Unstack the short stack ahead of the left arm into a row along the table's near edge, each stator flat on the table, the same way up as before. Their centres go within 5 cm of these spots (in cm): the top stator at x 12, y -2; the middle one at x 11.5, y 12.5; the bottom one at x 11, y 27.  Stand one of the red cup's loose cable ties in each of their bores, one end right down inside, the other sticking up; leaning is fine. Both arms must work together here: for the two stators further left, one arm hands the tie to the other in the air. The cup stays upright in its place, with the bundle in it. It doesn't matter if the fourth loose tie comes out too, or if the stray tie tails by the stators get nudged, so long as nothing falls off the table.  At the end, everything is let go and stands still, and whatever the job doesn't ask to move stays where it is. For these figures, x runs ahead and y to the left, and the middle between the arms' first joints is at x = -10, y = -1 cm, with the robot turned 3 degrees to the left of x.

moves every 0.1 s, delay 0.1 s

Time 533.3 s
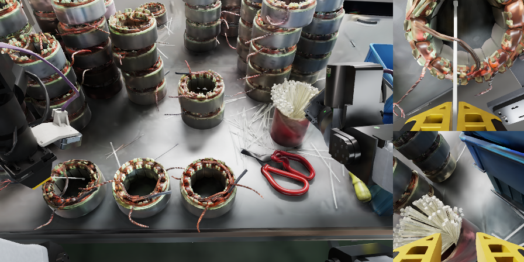C548 R565597354531548582570547446026 L421610319493599491579501439001

L501500496
L501499497
L500499499
hold
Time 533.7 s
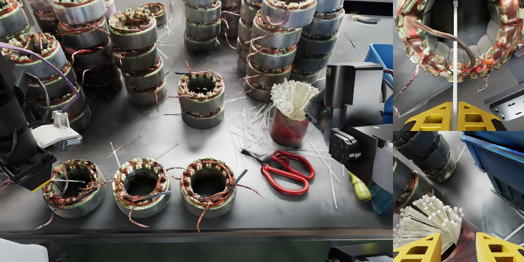C548 R565597354531548582570547446026 L422610317493599489579499439001

hold
hold
R500502502 L500500501500500500533
R501505504 L500500501500500500533
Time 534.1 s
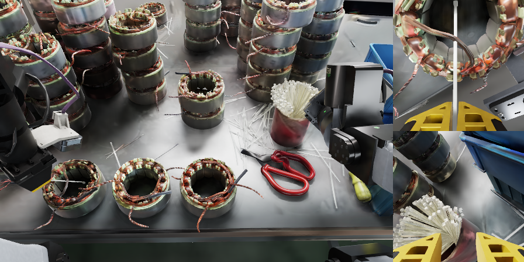C548 R565597354531548582570547446026 L422610317493599489579499439012

R503509510 L500500501500500500521
R505512515
R505513518 L500494501
R505511518 L500488502
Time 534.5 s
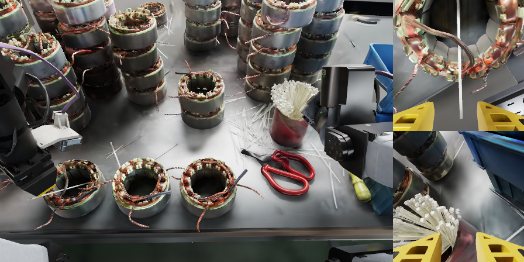C548 R566601357532550580570545444026 L422610317493599489579498439033

R503505516504499502500 L504471505
R502502514504499502500 L506455509
R500499511504499502500 L527451517508504493500
R500499508503498501500 L546455519511507486500
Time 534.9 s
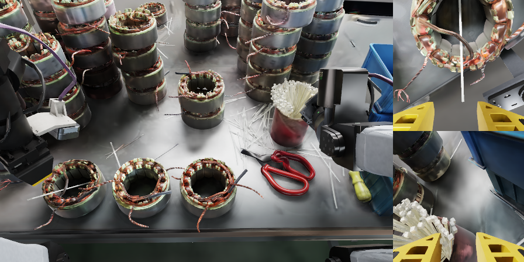C548 R568605360532550580569545444026 L423601320493599491579500438033

R500497506503498501500 L565463521514510478500
R500497504502499501500 L576465525518511473500
R499498503 L581465530521511470500
R499499502 L584462533524511468500
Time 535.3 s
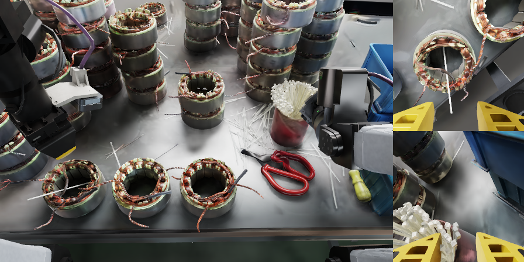C548 R568605362532549581569546445026 L440592326508600501569495428033

R499499502 L584459539526510467500
R499498502 L585456543529510466500
R499499502 L584453546529510466500
L584450547530511466500
